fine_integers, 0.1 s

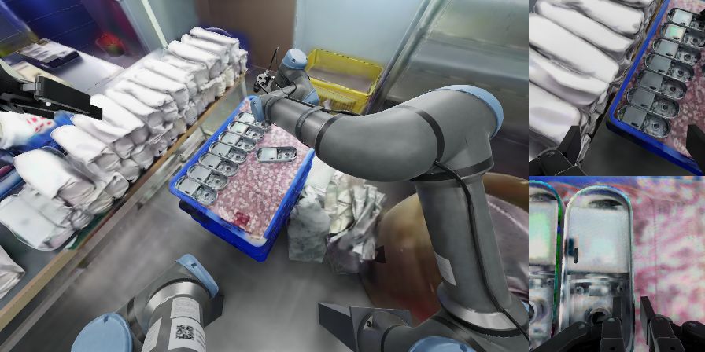R 798 63 28, 14 38 -92, 93 -36 -1, 18. L 375 368 419, 47 0 -88, 1 -100 1, 88. Camera 129 6 654, 49 5 -87, 6 -100 -3
79790,6254,2764,-23554,-16212,-4890,1842,37549,36777,41930,30408,127,7608,8758

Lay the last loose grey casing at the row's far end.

77214,3599,6205,-23093,-16771,-4891,1786,37549,36777,41932,30408,127,7609,8760
